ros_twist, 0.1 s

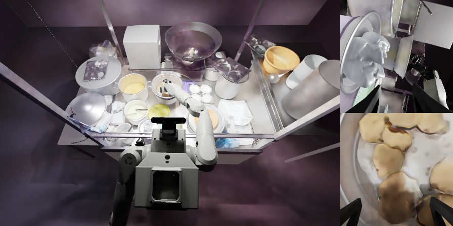R 816 71 222, 34 21 -92, 24 -96 -13, 85. L 277 271 210, 99 0 -15, 15 17 97, 38. Camera -197 -31 1553, 49 3 -87, 2 -100 -2

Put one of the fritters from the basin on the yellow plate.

right_twist: {linear: {x: -0.014, y: 0.002, z: -0.047}, angular: {x: 0.00, y: 0.00, z: 0.00}}
right_gripper: {position: 0.086}
left_twist: {linear: {x: 0.000, y: 0.000, z: 0.000}, angular: {x: 0.00, y: 0.00, z: 0.00}}
left_gripper: {position: 0.038}
